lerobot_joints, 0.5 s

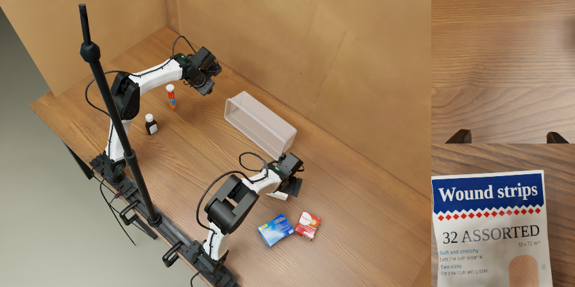R joints -2 100 60 -26 -6 -21, 400 -247 76, 45 9 -89, 34 -94 8, 97. L joints -5 114 101 -51 -6 -2, 488 222 173, 45 6 -89, -2 -100 -8, 39. Camera -205 -472 1302, 39 36 -85, 68 -74 0
{"right_j1.pos": -1.8, "right_j2.pos": 100.2, "right_j3.pos": 60.4, "right_j4.pos": -25.8, "right_j5.pos": -6.0, "right_j6.pos": -20.9, "right_grip.pos": 100, "left_j1.pos": -5.1, "left_j2.pos": 113.7, "left_j3.pos": 100.9, "left_j4.pos": -50.6, "left_j5.pos": -6.0, "left_j6.pos": -2.4, "left_grip.pos": 40}

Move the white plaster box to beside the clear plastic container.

{"right_j1.pos": -3.2, "right_j2.pos": 100.9, "right_j3.pos": 62.4, "right_j4.pos": -27.5, "right_j5.pos": -12.8, "right_j6.pos": -23.8, "right_grip.pos": 100, "left_j1.pos": -3.5, "left_j2.pos": 114.3, "left_j3.pos": 102.2, "left_j4.pos": -53.4, "left_j5.pos": -0.9, "left_j6.pos": -1.6, "left_grip.pos": 41}
